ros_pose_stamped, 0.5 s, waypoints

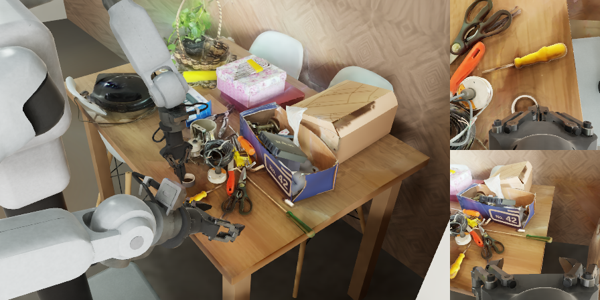R 299 -328 209, 79 23 -57, 27 -96 -2, 89. L 386 19 17, -2 -21 -98, -100 9 0, 4. Camera -96 -880 902, 46 65 -61, 82 -58 0
right_pose: {position: {x: 0.2986, y: -0.3283, z: 0.2091}, orientation: {x: -0.879, y: -0.116, z: -0.456, w: 0.069}}
right_gripper: {position: 0.0894}
left_pose: {position: {x: 0.3860, y: 0.0188, z: 0.0170}, orientation: {x: 0.672, y: -0.733, z: 0.073, w: 0.077}}
left_gripper: {position: 0.0040}

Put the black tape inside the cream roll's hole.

left_pose: {position: {x: 0.3841, y: 0.0193, z: 0.0449}, orientation: {x: 0.671, y: -0.734, z: 0.071, w: 0.076}}
left_gripper: {position: 0.0000}
